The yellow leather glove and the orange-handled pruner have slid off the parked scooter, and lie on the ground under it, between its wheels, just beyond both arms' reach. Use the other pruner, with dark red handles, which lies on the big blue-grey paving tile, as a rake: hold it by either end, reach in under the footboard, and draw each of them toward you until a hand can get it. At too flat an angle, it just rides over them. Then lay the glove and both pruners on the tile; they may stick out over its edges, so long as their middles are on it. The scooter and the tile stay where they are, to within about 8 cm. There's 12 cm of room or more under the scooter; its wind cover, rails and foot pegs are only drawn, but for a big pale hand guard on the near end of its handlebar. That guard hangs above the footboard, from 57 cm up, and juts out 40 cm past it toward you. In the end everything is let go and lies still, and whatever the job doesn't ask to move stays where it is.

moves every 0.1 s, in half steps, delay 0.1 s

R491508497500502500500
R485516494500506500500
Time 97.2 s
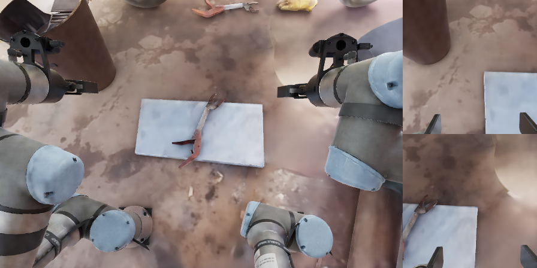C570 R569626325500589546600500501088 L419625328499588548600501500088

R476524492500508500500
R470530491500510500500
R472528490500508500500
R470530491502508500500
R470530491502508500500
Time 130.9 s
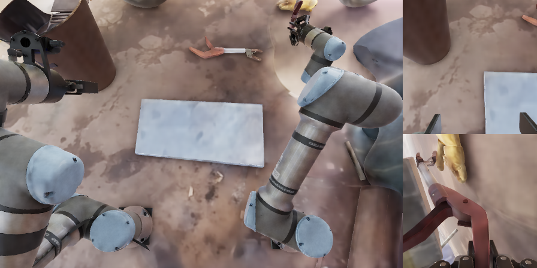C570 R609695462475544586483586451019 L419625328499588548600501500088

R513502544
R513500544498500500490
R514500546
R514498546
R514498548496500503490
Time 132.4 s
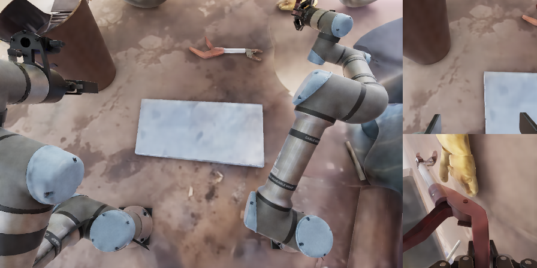C570 R616693481474552581480580443019 L419625328499588548600501500088

R511488541479500508490
R513486542477500508490
R509490533481500507490
R499480516479500508490
R488470498479500508490
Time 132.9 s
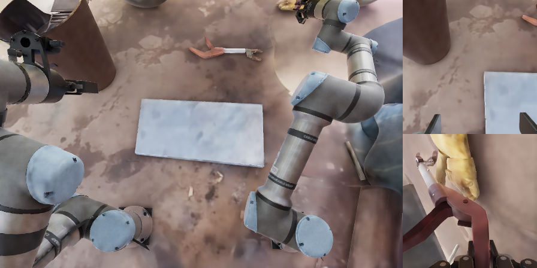C570 R618692487472559576477572435019 L419625328499588548600501500088

R476460480477500508490
R468452465477500508490
R463438458477500508490
R460434452477500508490
R460432454475500508490
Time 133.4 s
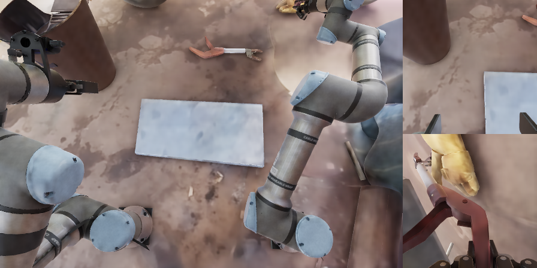C570 R614685482469567567474562426019 L419625328499588548600501500088

R461430460475498508490
R471444470481498505490
R481458481487500504490
R488470490492500501490
R493480495
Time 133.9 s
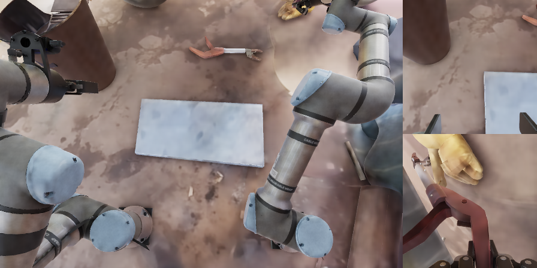C570 R610679478466572561472554420019 L419625328499588548600501500088

R495486497
R496488499
R496490499
R498492500
R498496500
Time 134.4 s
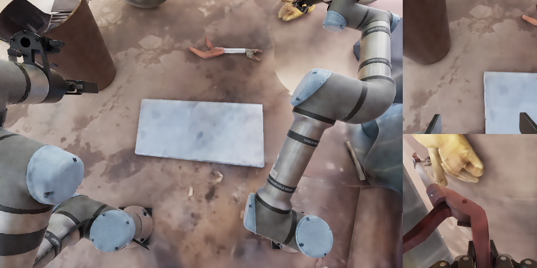C570 R610677478467573560472553420019 L419625328499588548600501500088

hold
hold
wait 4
R502504500
R512490486494502503490
R522476474489504506490
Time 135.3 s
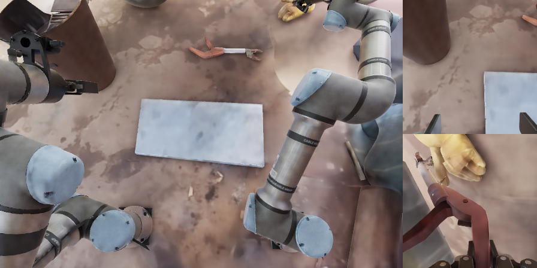C570 R610677478467573560472553420019 L419625328499588548600501500088

R525472468487506506490
R527470465489506506490
R523472468490506504490
R519476470492506503490
R518482473492504501490
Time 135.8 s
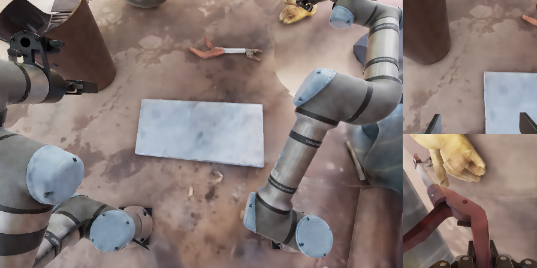C570 R613673473466575557469548418019 L419625328499588548600501500088

R516484477494504501490
R515486479494504501490
R513488482
R512488484
R512490484
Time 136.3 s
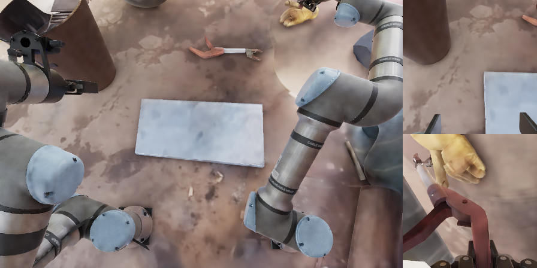C570 R614671470467576555467546417019 L419625328499588548600501500088

R510492484498502502490
R510494486
R508494487498502500490
R508494489
R506494489
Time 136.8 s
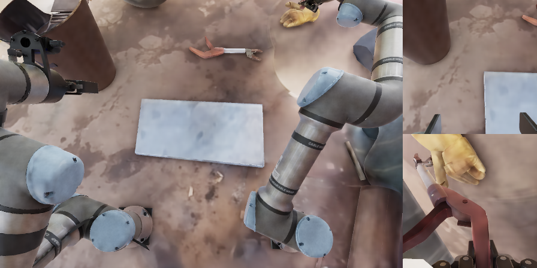C570 R615671468466576555466545417019 L419625328499588548600501500088

R506494489498502500490
R507494491
R507494491
R507496491
R507496491
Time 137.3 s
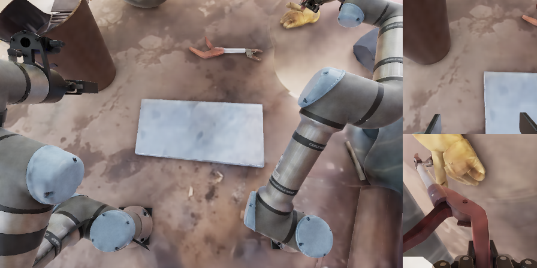C570 R616670467467577555466544417019 L419625328499588548600501500088

R507496491
R507494491498502500490
R507494491
R505494491
R505496491
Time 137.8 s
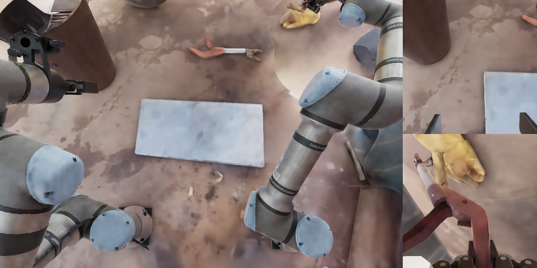C570 R616670466467577554465544417019 L419625328499588548600501500088

R505496493
R505498495
R504498497
R504498499
R504498499
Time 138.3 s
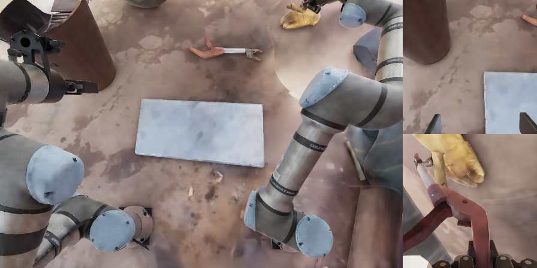C570 R617670465467577554465543417019 L419625328499588548600501500088

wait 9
R502496489498502502490
R507492479496502503490
R511488470494502503490
R514484461492504503490
R513486466492502503490
R510490462494502503490
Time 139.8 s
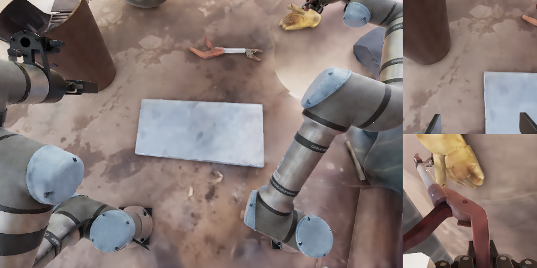C570 R618668461467578553463541416019 L419625328499588548600501500088

R507494458496504503490
R507496454
R504496453498504500490
R504496451
R504496451498504500490
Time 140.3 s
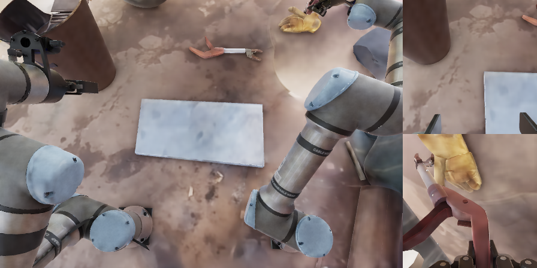C570 R619667455467579552462539416019 L419625328499588548600501500088

R503498459
R501498459
R501500457498504500490
R498500454
R498502452
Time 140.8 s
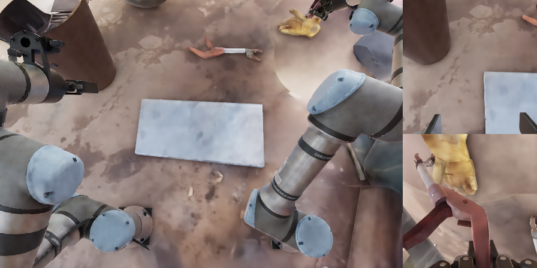C570 R619666449468579552460539417019 L419625328499588548600501500088

R498502450500504500490
R498502450
R497502456
R495500456500504500490
R495500456
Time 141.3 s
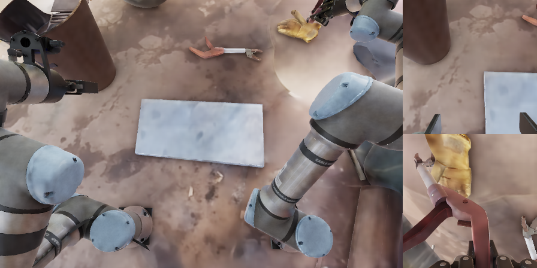C570 R619666441469579553459539417019 L419625328499588548600501500088

R493500455500504500490
R492500453
R492502451500504500490
R492502451
R493502457500504500490
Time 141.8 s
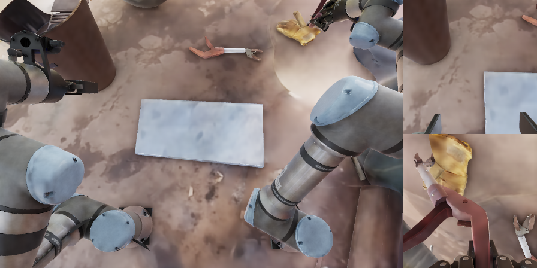C570 R618666435470579553458539418019 L419625328499588548600501500088

R493502457
R491502457500504500490
R489502455
R488502453498504500490
R488502451498504500490
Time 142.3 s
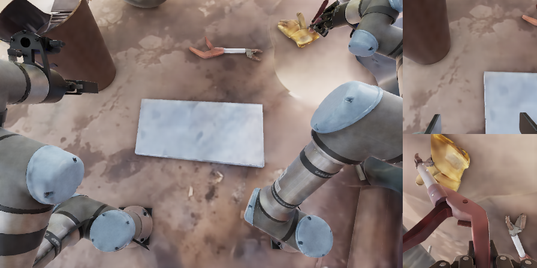C570 R616666429470579554456539419019 L419625328499588548600501500088

R488502451498506500490
R489502459
R489500459
R487500458
R485502456500504500490
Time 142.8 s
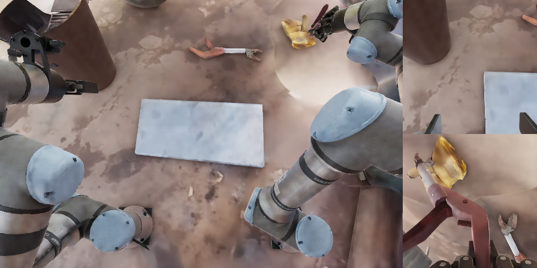C570 R614666422472579554455538420019 L419625328499588548600501500088

R484502454
R482502452
R482502452500504500490
R485502460
R483500460502504500490
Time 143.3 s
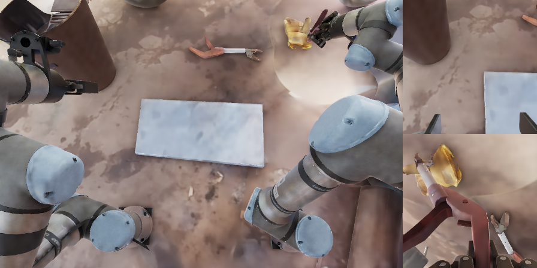C570 R612666415472579554453538420019 L419625328499588548600501500088

R483496460
R481494459502504500490
R479494459502504500490
R479492457502504498490
R480494463502504498490
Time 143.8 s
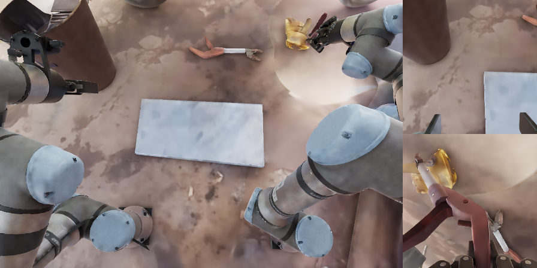C570 R609665409474579556452540422019 L419625328499588548600501500088

R472466468515506491490
R461440474526506484490
R457428473533506480490
R452426467535506478490
R463446474526506484490
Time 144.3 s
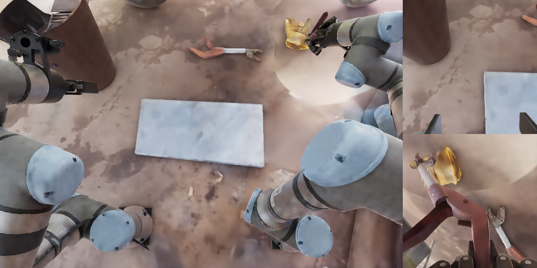C570 R604657405482573566453552429019 L419625328499588548600501500088

R474464480516504489490
R484482486509502494490
R491492493
R495498497
R496500499
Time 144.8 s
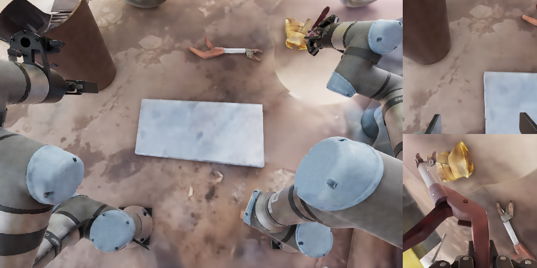C570 R602654403485570570454558433019 L419625328499588548600501500088

hold
hold
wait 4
R489504498
R458510493498498498490
R410522482495494495490
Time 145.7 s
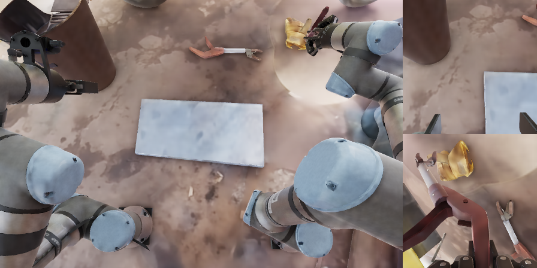C570 R600654403485570570455558432019 L419625328499588548600501500088

R353532467490490491490
R295544447488488490490
R245554418488484486490
R292544429490488487490
R269550402490486486490
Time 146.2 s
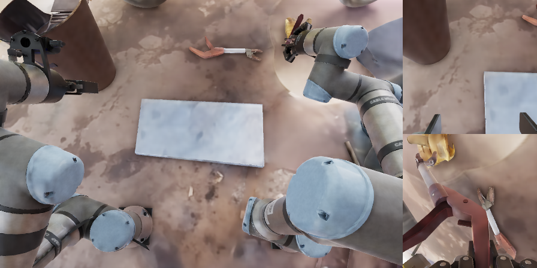C570 R574660396484574565461556427019 L419625328499588548600501500088

R254554372491484483490
R304542390493486485490
R282546358495484483490
R277548326497482480490
R322538355499484484490
